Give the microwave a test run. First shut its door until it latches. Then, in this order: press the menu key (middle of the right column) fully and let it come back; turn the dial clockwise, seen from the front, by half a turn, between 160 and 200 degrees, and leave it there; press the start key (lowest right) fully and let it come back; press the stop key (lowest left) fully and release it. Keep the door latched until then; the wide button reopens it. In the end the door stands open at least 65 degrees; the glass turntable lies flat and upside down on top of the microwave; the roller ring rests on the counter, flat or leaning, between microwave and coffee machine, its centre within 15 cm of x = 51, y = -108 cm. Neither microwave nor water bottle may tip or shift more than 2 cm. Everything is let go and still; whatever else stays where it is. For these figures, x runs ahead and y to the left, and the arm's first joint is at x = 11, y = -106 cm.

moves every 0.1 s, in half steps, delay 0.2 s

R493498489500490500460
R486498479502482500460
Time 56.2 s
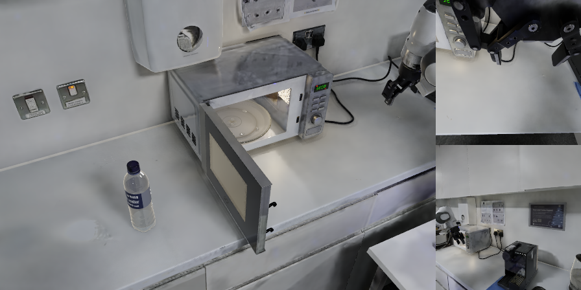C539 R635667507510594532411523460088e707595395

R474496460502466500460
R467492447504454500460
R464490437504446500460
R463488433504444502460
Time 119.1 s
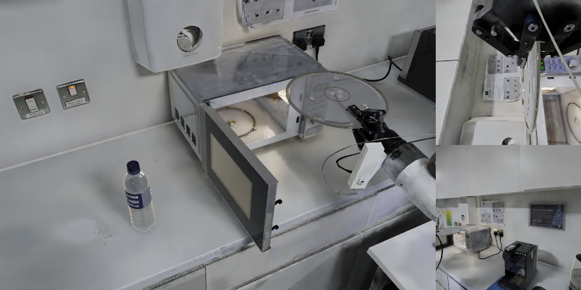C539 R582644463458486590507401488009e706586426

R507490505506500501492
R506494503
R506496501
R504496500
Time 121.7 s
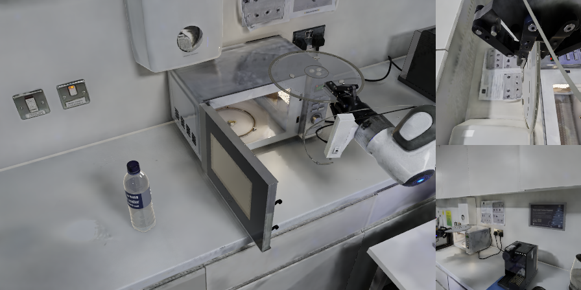C539 R571642491457486589505401487009e698585429

R432514591490500497492
R434518587492500499492
R438522582492500499492
R447522559494500499492
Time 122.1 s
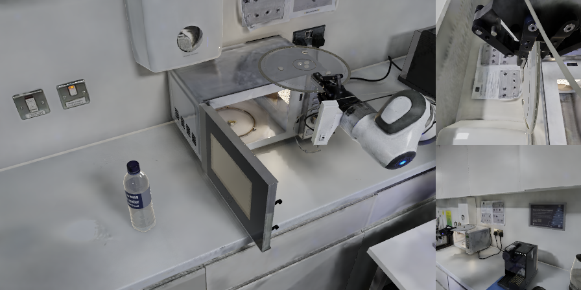C539 R565643503457489590504401490009e692585432

R453530551
R456532544
R461530536
R465532534
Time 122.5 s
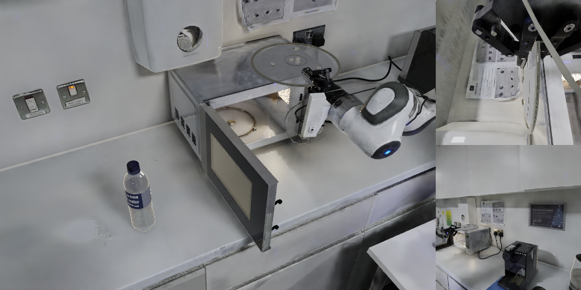C539 R560645511458490590503401490009e686585435

R467532531
R471530529
R474526523
R478526518
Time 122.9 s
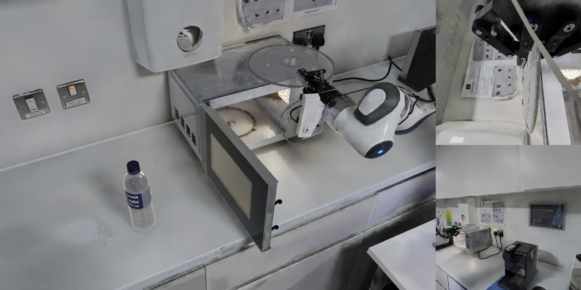C539 R558648514458490590503400491009e682586436

R479526514
R481524512
R481526512
R483528512
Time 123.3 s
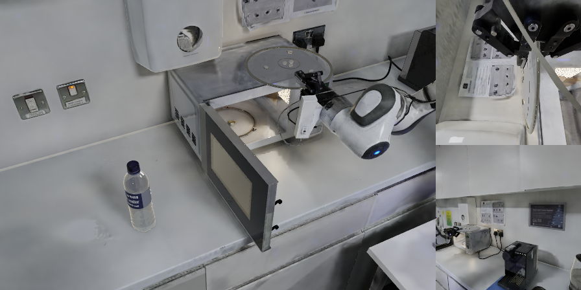C539 R557650515457491590503400491009e680586437

R483524514
R485520513
R487514513
R487512511
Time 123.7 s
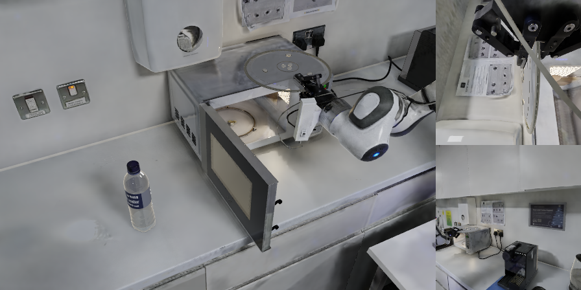C539 R557652515457491590503400492009e679587438

R487512511
R487512511498500502530
R489512509498500502530
R491512507498500500528
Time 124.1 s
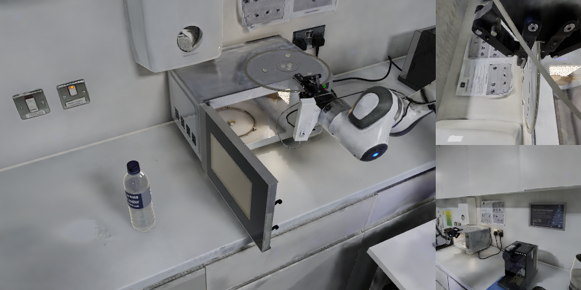C539 R556652516457491590503400492009e678587438

R496518502496502500519
R500522500496502498511
R504526498
R504524498
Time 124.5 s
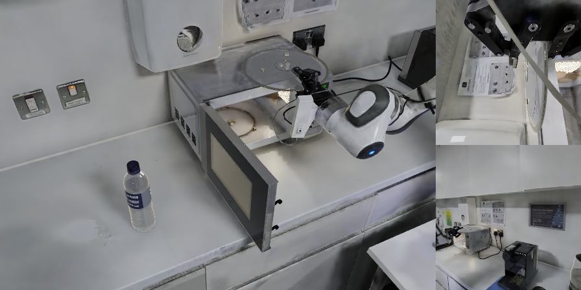C539 R555651517457490590505401491038e677587439

R504518498
R506510495
R506504495
R504498496
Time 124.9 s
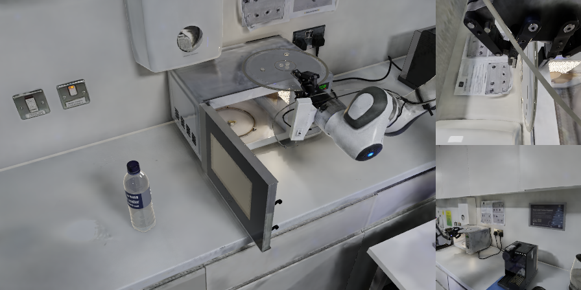C539 R555654517457491590504400492038e676588439

R504498498
R504496500
R504496500
R504496500
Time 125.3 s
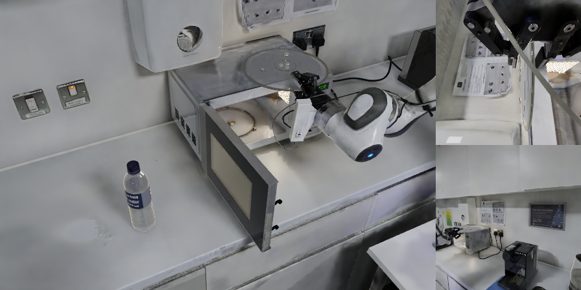C539 R555654517458492590504400493038e676588439

R504496498
R504496498
R504496498
R504496498
R504498498
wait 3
R509502485
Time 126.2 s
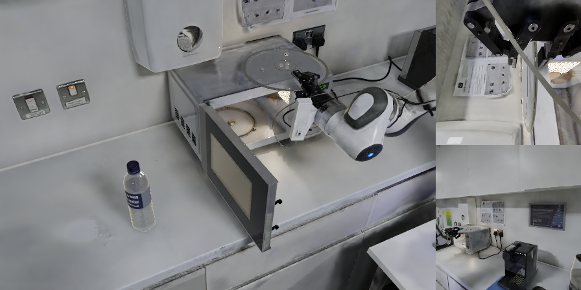C539 R555653517458492590504400493038e676587439

R513502471
R522500454
R526498441
R532498435
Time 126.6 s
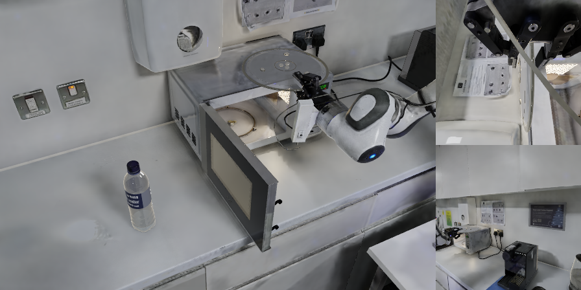C539 R556654514458492590504400493038e678587438

R534496432
R536496432
R536496432
R530500435496500504500
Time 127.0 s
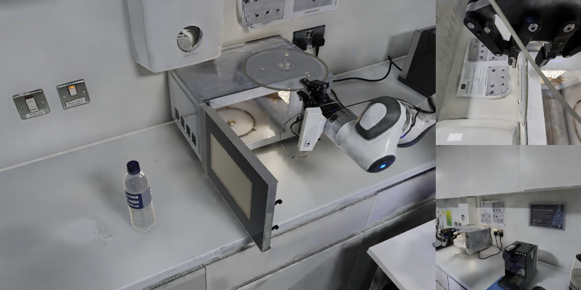C539 R561655505458493590504400493038e682586435

R526504435491502509500
R511512447482504518500
R500518458472506527500
R491524467467508533500
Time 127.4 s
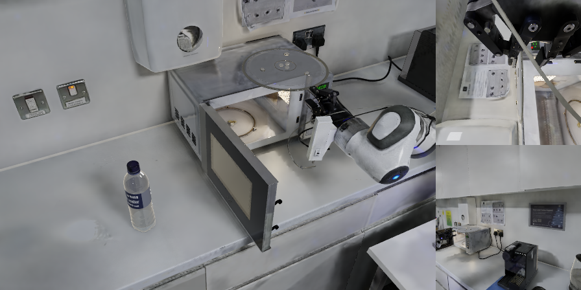C539 R564656497458495591505400497038e686585433

R483528471465510536500
R476524476469510533500
R470524479471508529500
R469522487472506541500
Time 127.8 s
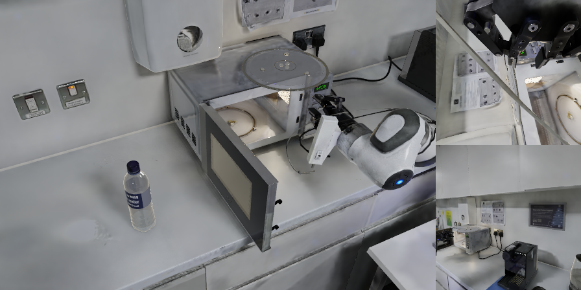C539 R566659491464504593520403512038e686585432

R471518493471506553500
R472516497464506584500
R474514499456508609500
R474512497450510625500
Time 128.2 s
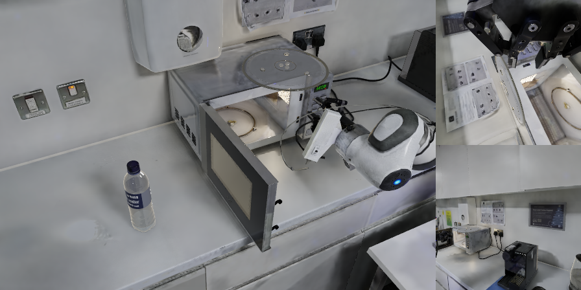C539 R566660489466507594543413523038e686586432

R474510497447510634500
R474508497445510638500
R474508499445510640500
R476510498445510642500
